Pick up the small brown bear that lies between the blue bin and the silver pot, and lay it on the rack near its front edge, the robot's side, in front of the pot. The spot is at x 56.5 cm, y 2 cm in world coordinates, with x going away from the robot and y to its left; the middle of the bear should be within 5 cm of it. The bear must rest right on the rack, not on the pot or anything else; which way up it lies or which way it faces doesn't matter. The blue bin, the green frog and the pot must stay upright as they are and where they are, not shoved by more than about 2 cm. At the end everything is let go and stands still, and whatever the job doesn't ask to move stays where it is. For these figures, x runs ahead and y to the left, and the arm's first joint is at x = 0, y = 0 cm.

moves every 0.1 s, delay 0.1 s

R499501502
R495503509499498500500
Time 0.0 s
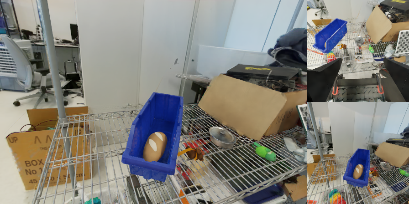C524 R597506295479566572596502527086

R489506519499497499500
R483510528498495499500
R477515535498493498500
R473520541497492498500
R468528545497491498500
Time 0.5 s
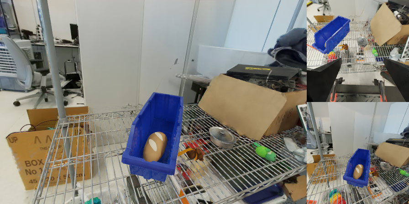C524 R589512308475569568594500534086

R464536547497490498500
R462543547497489498500
R461550544496489498500
R460556541496489498500
R461562536497490498500
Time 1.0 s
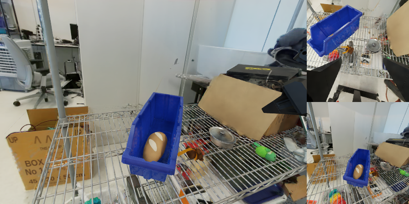C524 R571535330466575557586500550086

R462563530497490499500
R466562524497491499500
R470559518497491499500
R474554513498492499500
R480545509499494499500
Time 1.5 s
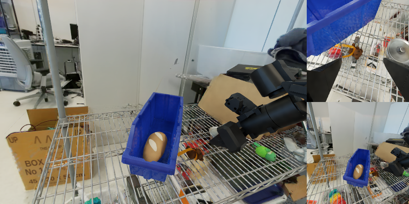C524 R554567341460579547577502564086

R486534506499496500500
R491520503
R497507501
hold
hold
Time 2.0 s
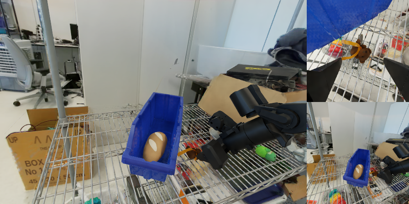C524 R548579342458580543573502568086

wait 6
R496503502500499499488
R492505504500499499488
R490507505
R490507506
R492508506
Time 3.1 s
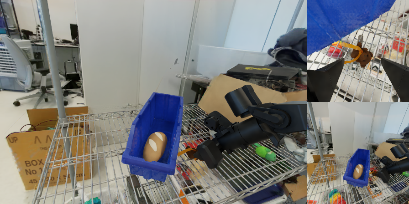C524 R545581344458580543573502569074

R493508506
R494509506
R495509506
R496508505
R496507505
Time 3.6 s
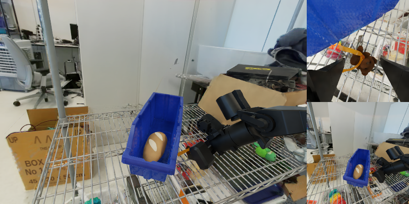C524 R542585347458580543573501568073

R497505504
R498504503
R499502501500500500460
R500501501500500500460
R500501500500500500460
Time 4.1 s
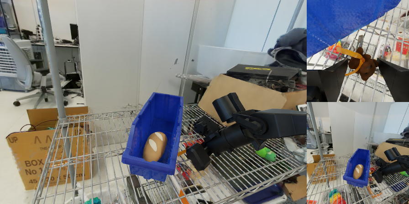C524 R541588348458580543573502568051

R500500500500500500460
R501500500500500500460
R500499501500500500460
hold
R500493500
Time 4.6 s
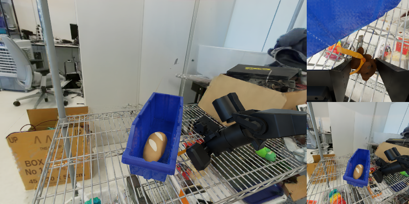C524 R541588348458580543573502568043

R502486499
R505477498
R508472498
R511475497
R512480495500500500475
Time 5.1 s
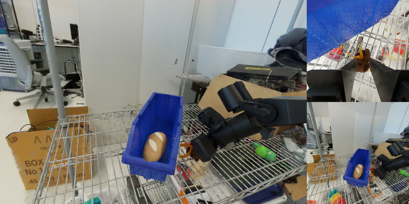C524 R543578348458580543573502568014

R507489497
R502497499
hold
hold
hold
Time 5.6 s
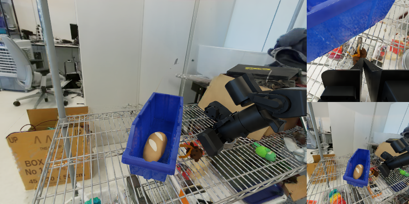C524 R546574347458580543573502568000

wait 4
R501501499500500500540
R501502497500500500540
R501501496500500500540
R501500496500500500540
R501501496500500500538
R501501496500500500526
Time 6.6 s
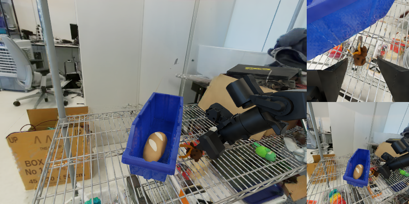C524 R546575346458580543573502568071

R501501496
R501501496
R501500496
R501502496
R500500498
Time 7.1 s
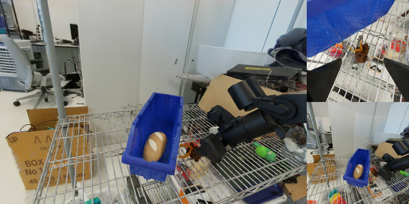C524 R547576343458580543573502568086

hold
hold
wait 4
R498504503500501501488
R496510506500501501488
R496508504
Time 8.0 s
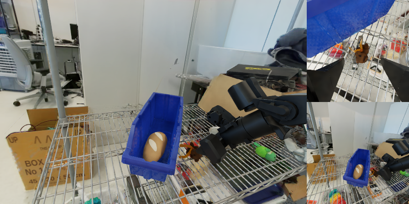C524 R546577344458580543573502568073

R496508504
R496509506
R497507505
R497509504
R495510506
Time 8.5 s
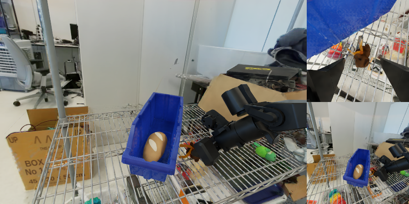C524 R544581346458579543573502568073

R496507504
R497508504
R495510506
R495510505
R497509504
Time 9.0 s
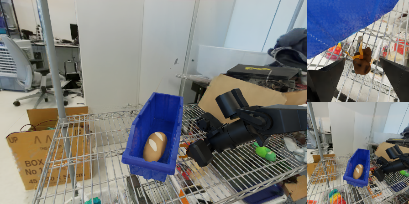C524 R542585349458579543573502568073

R497506503
R497504503
R500503502500500500460
R500502501500500500460
R499500500500500500460
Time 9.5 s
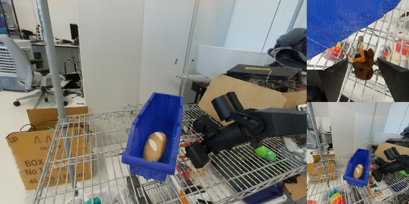C524 R541587350458579543573502568048

R500501500500500500463
R500501500500500500473
R500501500500500500475
R500500500500500500475
R500500500500500500475
R501492500
R502486499
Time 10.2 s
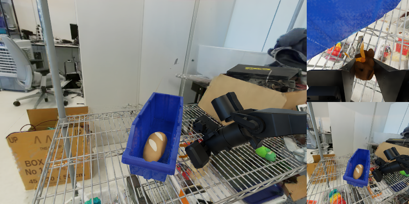C524 R541587350458579543573502568026

R506477498
R509473497
R511476496
R511480496
R507490497
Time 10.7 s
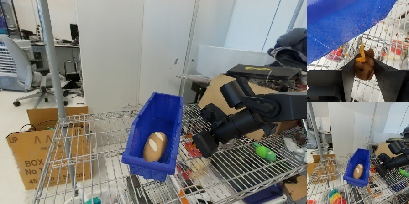C524 R544576349458579544574502567026

R502496499
R500500500
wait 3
R505502500
R517504502500503500490
R532509502500506500490
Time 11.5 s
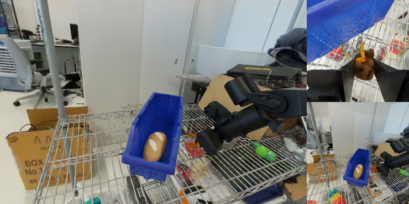C524 R547575348458579544574502567026

R545512501500509500490
R552514497500509499490
R554514493500509499490
R550513490500509500490
R540510490500508500490
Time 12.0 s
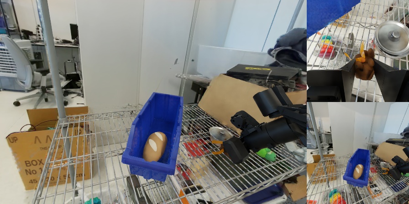C524 R570581347465580549583502556025

R523506493500505500490
R509502496
hold
hold
hold
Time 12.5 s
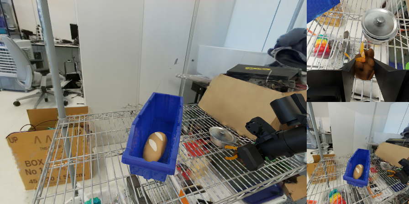C524 R578582345468580551586501551025

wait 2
R500505500
R499510501
R499510501
R501509500
R501506500
R501504500
